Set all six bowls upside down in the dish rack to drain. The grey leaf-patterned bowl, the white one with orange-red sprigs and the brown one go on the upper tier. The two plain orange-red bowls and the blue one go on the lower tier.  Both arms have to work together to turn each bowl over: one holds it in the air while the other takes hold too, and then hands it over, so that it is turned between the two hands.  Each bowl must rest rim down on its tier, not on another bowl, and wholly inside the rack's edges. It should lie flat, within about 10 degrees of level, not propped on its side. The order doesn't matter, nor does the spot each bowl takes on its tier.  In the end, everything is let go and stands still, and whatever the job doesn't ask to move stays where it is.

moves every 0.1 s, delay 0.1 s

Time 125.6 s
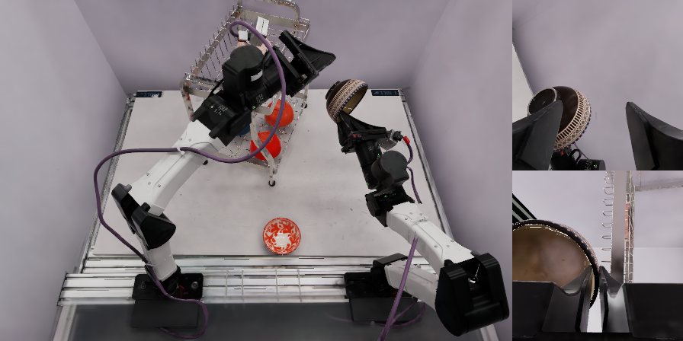C560 R552656384479479596473595515008 L534618384572498570530411466070

R509444473524498511493 L516512492496505497500
R509447473523498510493 L516514492496505498500
R509449473522499510493 L515513492496505498500
R509451474521499510493 L515514492496505498500
R509452475520499509493 L513513493497504499500
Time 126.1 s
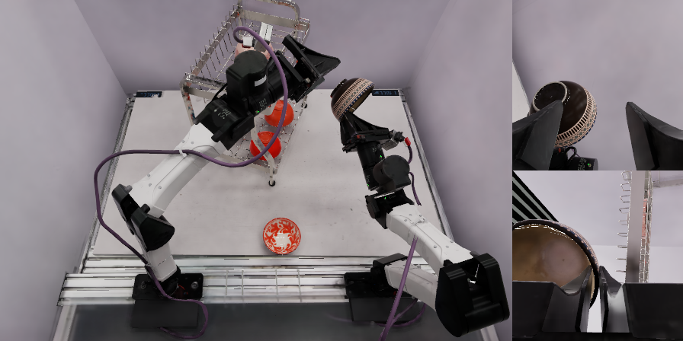C560 R553652382481472594466592521008 L537619381573498568526409469070

R507453476520499507493 L512512495498504500500
R506454476519498506493 L510511497499503500500
R506456477519498506493 L510511498
R505457477518498505493 L510511498
R505459478517499505493 L510511499
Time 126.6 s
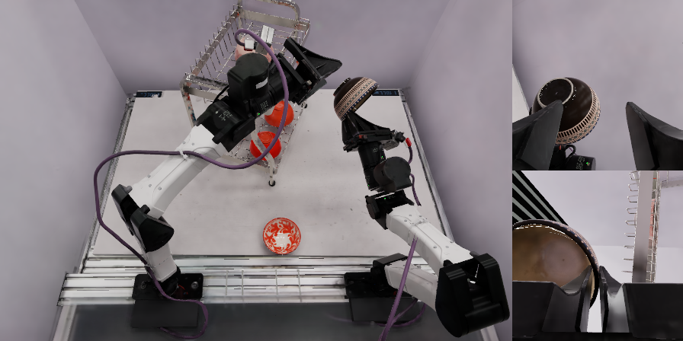C560 R553650381482468593464590524008 L537619380574498567525408470070

R505465481515499504493 L509511499
R503474487512499503493 L506508500
R502483493508499502493 L504506501
R500491497504499501493 L503504501
R498496499 L502503502
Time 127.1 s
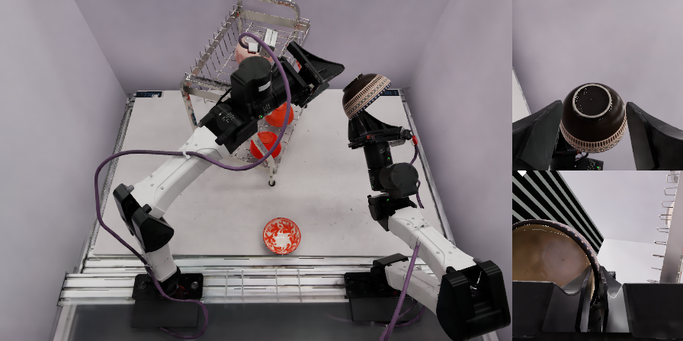C560 R555641376484456588460585535008 L539621379575498566524408470070

R498500502 L502504502
R498501503 L502504502
R498501502 L502504502
L502504502
L502504502
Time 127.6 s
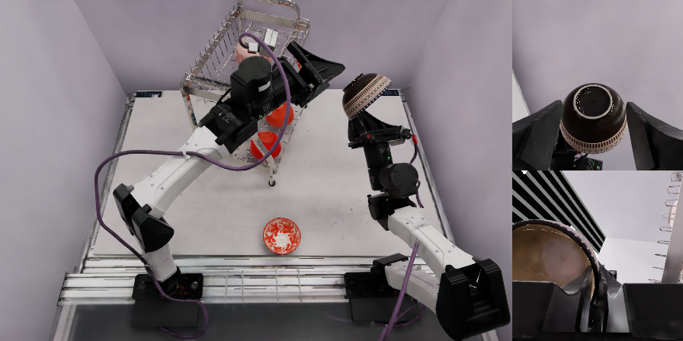C560 R555640376483454587459584536008 L539621379576498565523408470070

L502504502
L502504502
L501502501
hold
hold
